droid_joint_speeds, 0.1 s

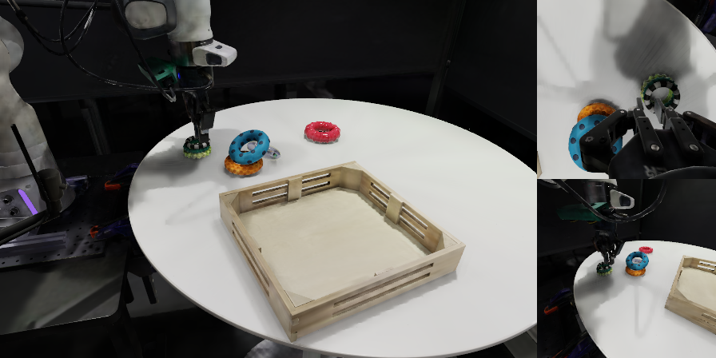R joints 1 -13 2 -159 -1 144 -14, 383 22 58, 1 0 -100, -32 95 0, 25. Camera 376 -760 434, 18 82 -54, 98 -20 1

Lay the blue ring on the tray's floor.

[-0.16, -0.01, 0.13, 0.16, -0.03, -0.04, 0.74, 0.72]
